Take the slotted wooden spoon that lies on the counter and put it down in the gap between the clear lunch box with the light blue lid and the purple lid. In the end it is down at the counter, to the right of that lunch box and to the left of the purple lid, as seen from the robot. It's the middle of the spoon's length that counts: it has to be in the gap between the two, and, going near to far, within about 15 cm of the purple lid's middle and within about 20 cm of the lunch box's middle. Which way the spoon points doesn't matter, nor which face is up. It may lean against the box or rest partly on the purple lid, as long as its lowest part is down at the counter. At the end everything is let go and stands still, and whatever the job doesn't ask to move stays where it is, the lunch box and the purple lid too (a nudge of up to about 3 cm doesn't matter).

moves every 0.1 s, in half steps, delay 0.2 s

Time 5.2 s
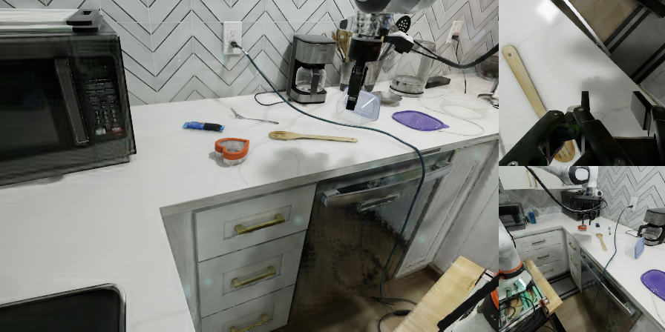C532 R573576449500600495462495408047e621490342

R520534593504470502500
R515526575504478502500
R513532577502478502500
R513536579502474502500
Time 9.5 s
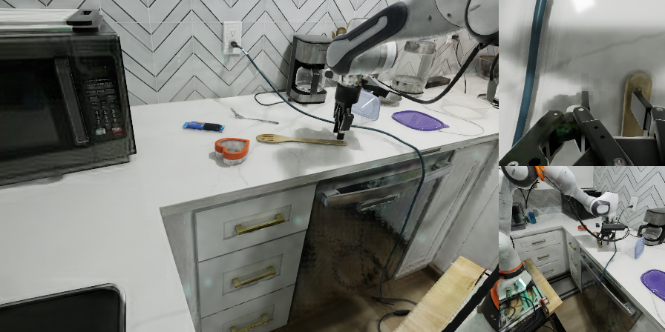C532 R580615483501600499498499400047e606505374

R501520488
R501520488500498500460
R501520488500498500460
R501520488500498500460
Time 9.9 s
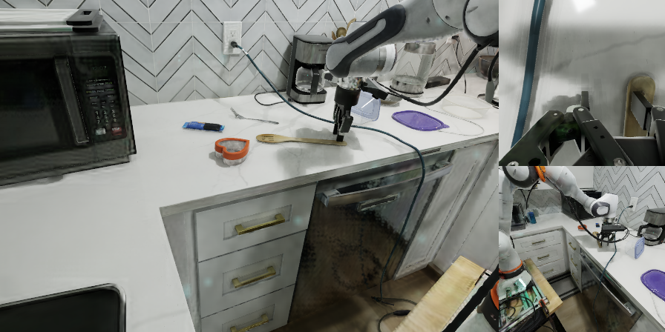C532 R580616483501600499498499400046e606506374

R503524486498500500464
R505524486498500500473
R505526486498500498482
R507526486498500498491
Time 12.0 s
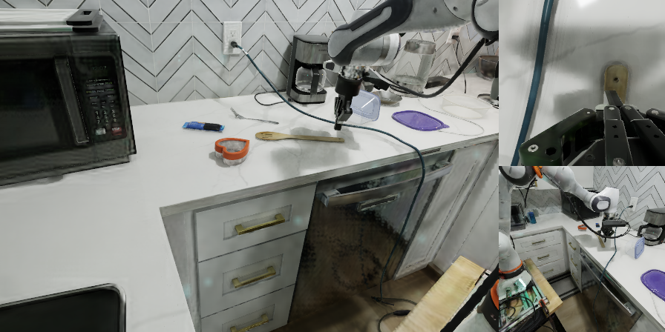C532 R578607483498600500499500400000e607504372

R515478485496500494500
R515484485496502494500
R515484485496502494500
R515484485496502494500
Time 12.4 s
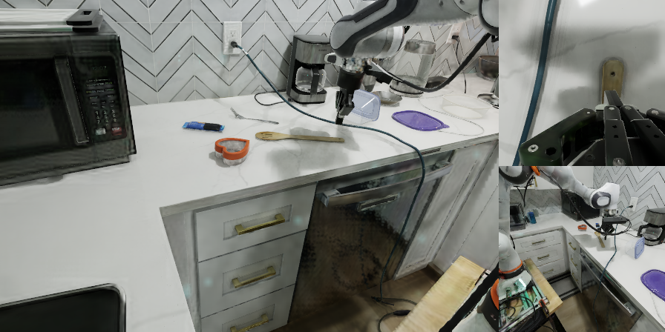C532 R578603483498600501499501400000e608503370

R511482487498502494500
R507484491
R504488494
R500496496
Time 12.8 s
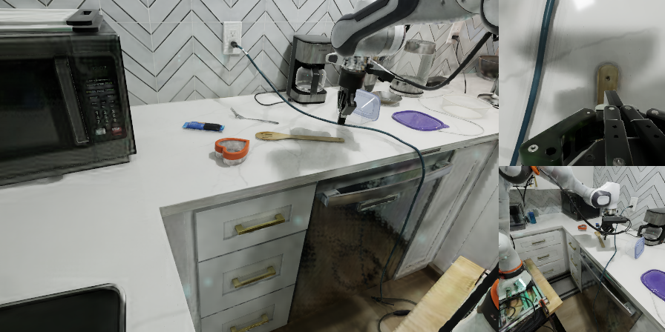C532 R580602482500600499500499400000e609502370

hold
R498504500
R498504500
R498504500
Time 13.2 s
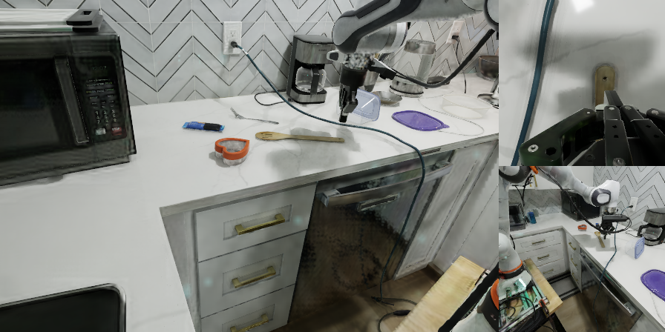C532 R580601481500600499499499400000e609502369

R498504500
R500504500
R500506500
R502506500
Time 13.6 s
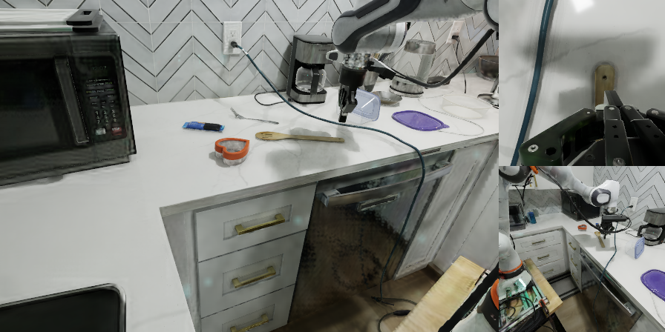C532 R580601481501600499498499400000e609502369

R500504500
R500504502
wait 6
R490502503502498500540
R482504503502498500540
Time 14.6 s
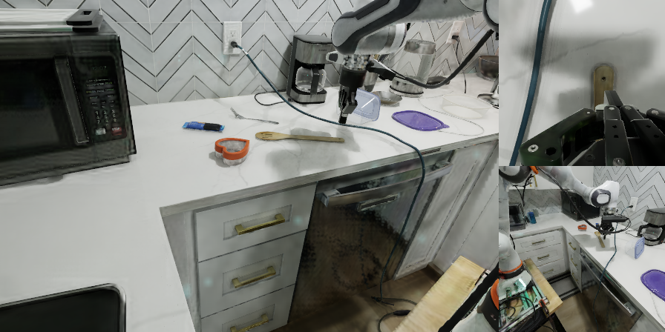C532 R580601481501600499498499400000e609502369

R462510503502498500540
R442516502502500500537
R430526503502500500529
R422532505502500502520
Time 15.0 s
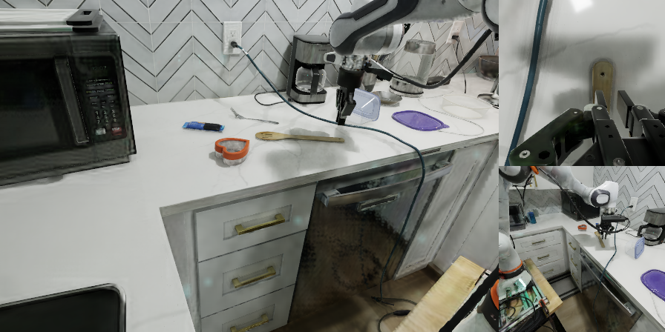C532 R577602480501600499499499400023e608502369

R428538509502500502511
R439540512
R459530515
R471530516
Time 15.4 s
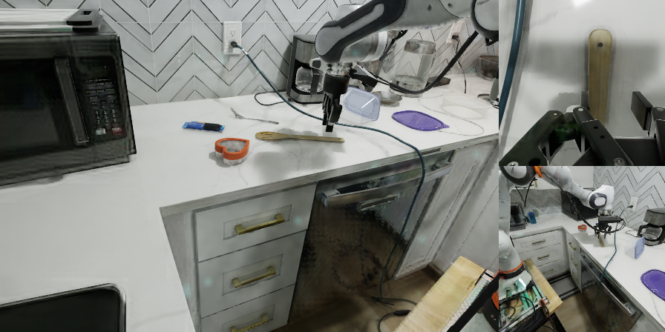C532 R567607479501600499500499400048e604504370

R477528516
R481524513
R483524511
R485522511
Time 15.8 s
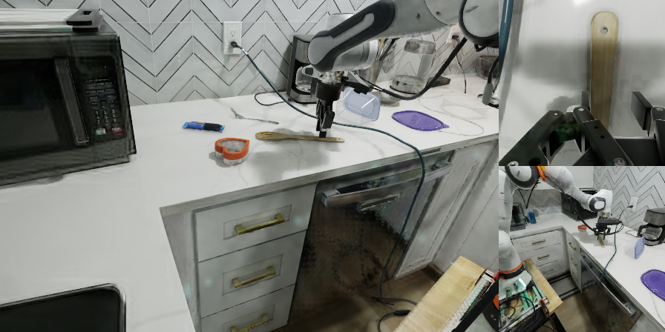C532 R564612479502600499500499400047e602506372

R487520511
R487514509
R488514507
R488516507
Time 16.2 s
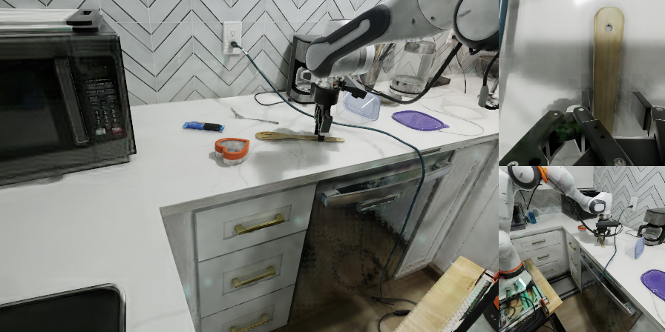C532 R563615479502600499500499400047e601507374

R488514507
R488512505
R488510505
R488508505500502504460
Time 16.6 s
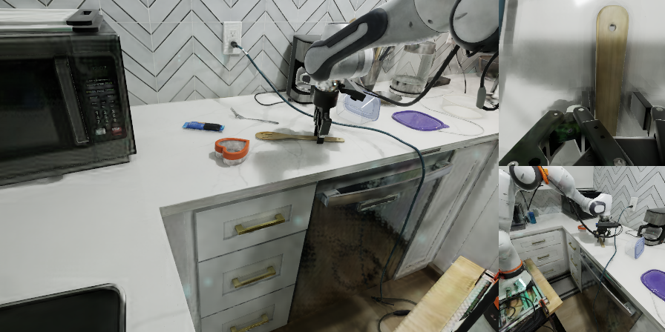C532 R563618480502600499500499400047e601508375

R488508505500502504460
R488506503500502504460
R490508503500502504464
R492510503498502504473
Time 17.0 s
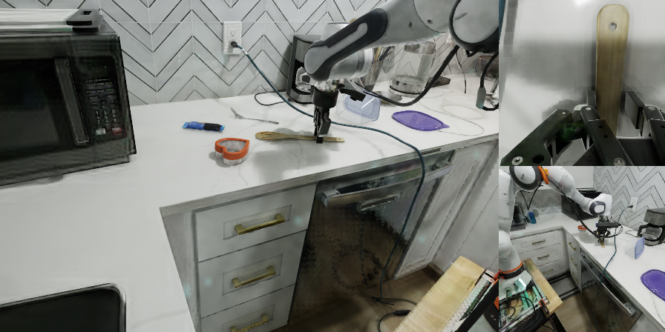C532 R563618480502600499500499400036e601508375

R492510503498502504475
R492510503498502504475
R492510503498502504475
R492510503
R492510503
R494510504
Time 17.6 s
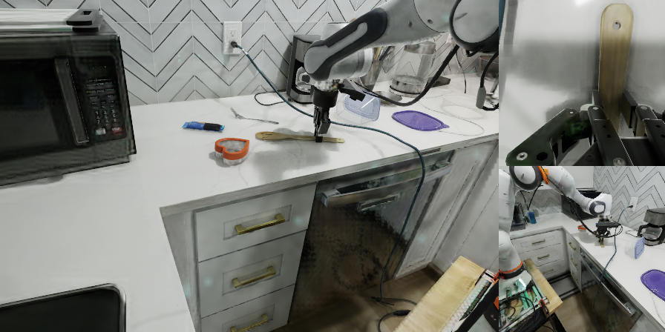C532 R562617480502600499500499400025e601508374

R494510504
R494510504
R494510502
R494510502
R494510502
R494510502
R494510502
R494510502
R494510502
R494502502
R494496502
R494474502
R494452502
R494422502
R498398498
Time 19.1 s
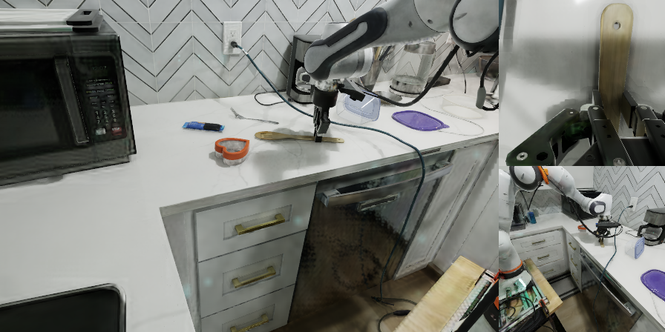C532 R562617480501600499500499400025e601508374

R502398494
R505410490
R511436489
R513458489
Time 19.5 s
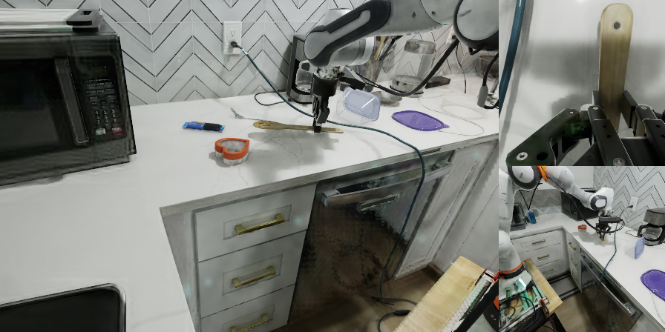C532 R560609482500600500500500400025e601507374

R513472489
R513476489
R513476489
R511476491
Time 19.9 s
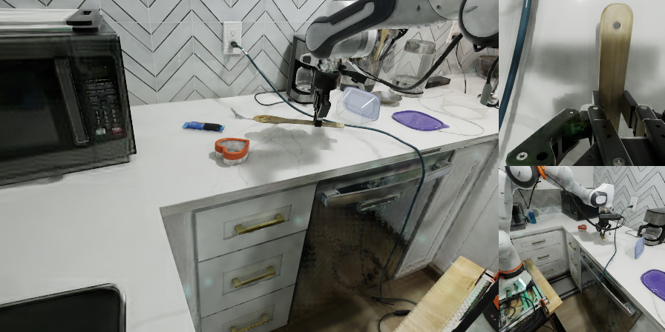C532 R560604482499600500500500400025e602506372

R508480493
R504488496
R502496498
hold
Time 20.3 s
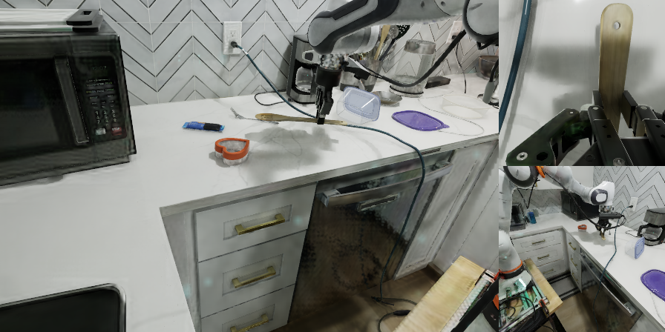C532 R562601481500600499499499400025e603505372

R498506500
R498506500
R500506500
R500506500
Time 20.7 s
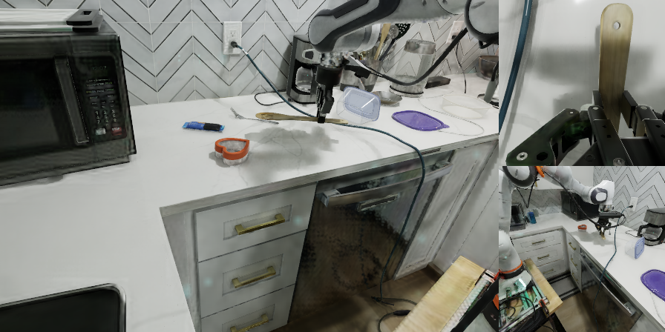C532 R562600480500600499500499400025e603505371

R500506500
R500506500
R500504500
hold
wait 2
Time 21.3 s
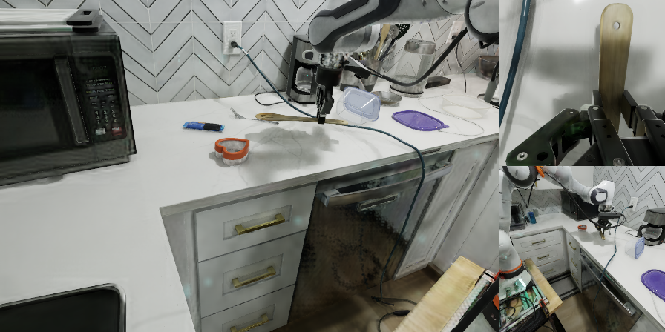C532 R562601480501600498500498400025e603505371

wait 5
R509488507
R519476511
R545448521
R568420528
R588406530500508500490
R598402530498516500490
R596418526498526500490
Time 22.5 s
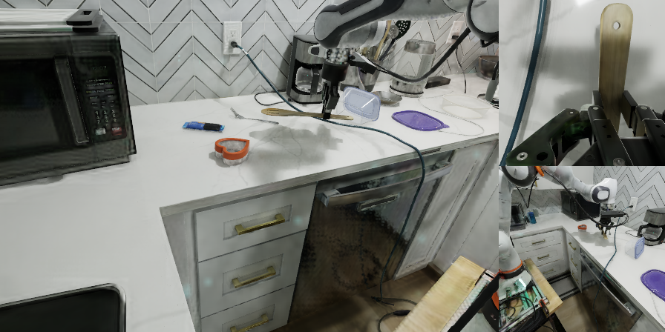C532 R566598483501600500497500400025e605504372

R588434524498534500490
R563454516496532500490
R559462516496536502490
R561466518496538502490
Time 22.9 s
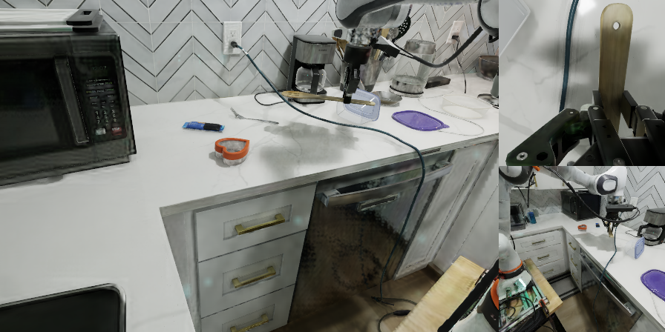C532 R583585489501600501483501402025e610503372

R551470519496534502490
R558474522496536504490
R562478528496540504490
R550482527496534504490
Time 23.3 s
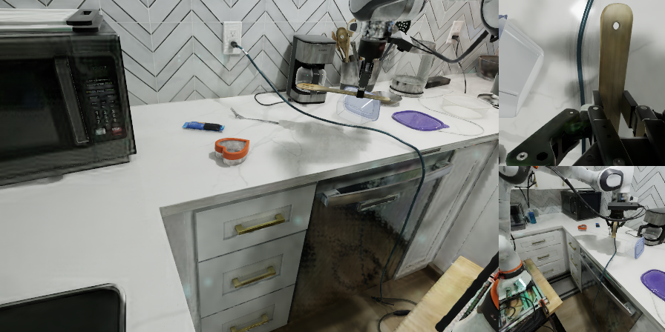C532 R594581492502600501465501406025e612503372

R556486530496536504490
R560488534496540504490
R550490529496534504490
R556490532496536504490
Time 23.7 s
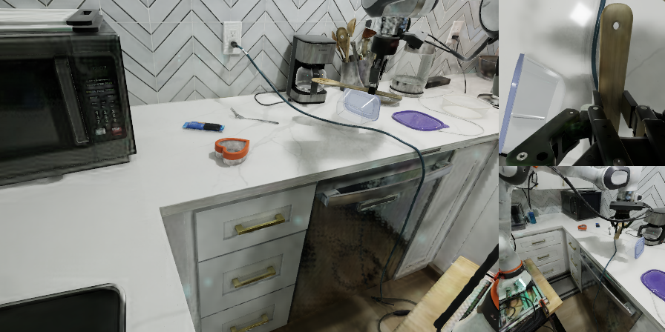C532 R605579496502600500448501415025e614504375

R560492534498540504490
R550492531498534504490
R556492532498536504490
R560492534496540504490
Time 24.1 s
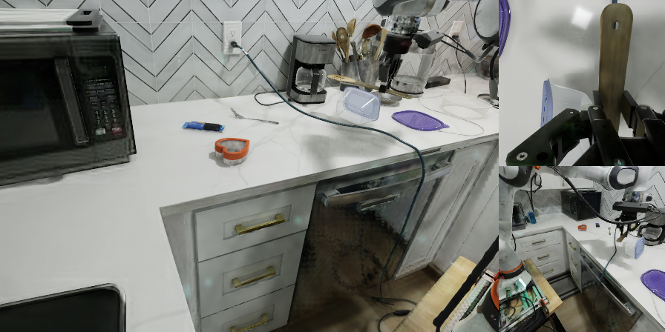C532 R616579500502600500432501427025e616506378

R550492533496534504490
R557496536498532504490
R561500538498534504490
R554500534498530502490
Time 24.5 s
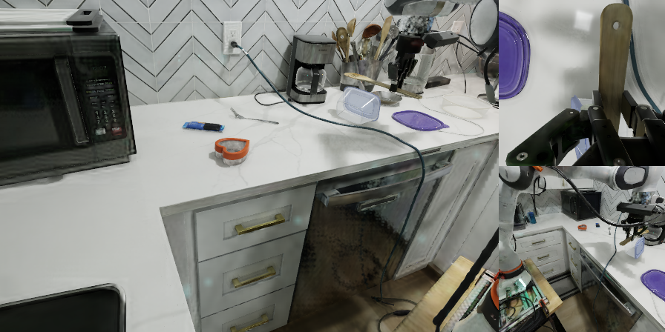C532 R627579503501600500419501441025e618509382

R552518535498520502490
R551532537498510502490
R542538533
R532554530
